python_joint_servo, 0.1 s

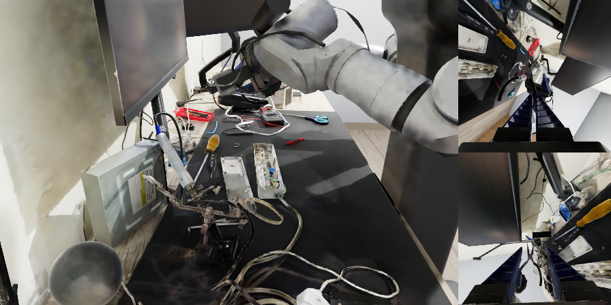R joints 9 -17 -11 -117 -85 51 -68, 396 -161 206, 77 59 -23, -15 -19 -97, 52. L joints -24 35 -26 -117 74 50 14, 359 -59 244, 30 -87 -40, 44 -24 86, 8. Camera 337 750 406, 8 -91 -41, -100 -9 -1
right.servo_j([0.159, -0.301, -0.191, -2.045, -1.483, 0.898, -1.185])
right.gripper.move(0.052)
left.servo_j([-0.417, 0.619, -0.445, -2.045, 1.284, 0.865, 0.250])
left.gripper.move(0.008)

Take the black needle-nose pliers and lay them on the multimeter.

right.servo_j([0.209, -0.231, -0.168, -2.081, -1.546, 0.889, -1.183])
right.gripper.move(0.050)
left.servo_j([-0.421, 0.554, -0.438, -1.982, 1.373, 0.812, 0.313])
left.gripper.move(0.000)
